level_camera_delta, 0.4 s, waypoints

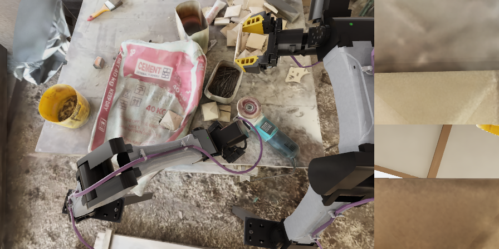R 114 410 343, -91 33 26, -16 31 -94, 74. L 109 703 168, 40 87 30, 61 0 -79, 92. Camera 716, -6 95 31, 100 6 0

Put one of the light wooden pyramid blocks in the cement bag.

R500500500500500500459 L495507498499500503438
